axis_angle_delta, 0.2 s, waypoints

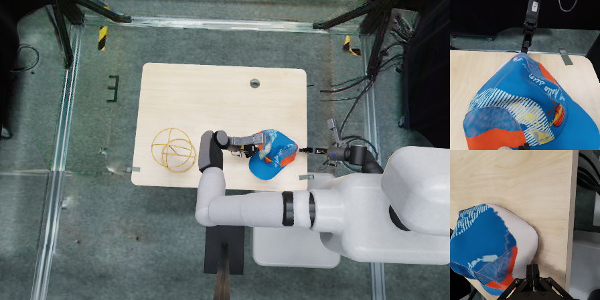R 265 59 31, 17 67 -73, -1 -74 -68, 0. L 261 261 33, 4 -68 -73, -100 -6 0, 0. Camera -6 393 1330, 20 1 -98, 4 -100 0

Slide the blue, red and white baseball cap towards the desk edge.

right position: -0.1 1.4 -0.2; rotation: 0.99 0.02 -0.17 0.6
left position: -0.3 -1.3 -0.3; rotation: -0.16 -0.47 0.87 0.8
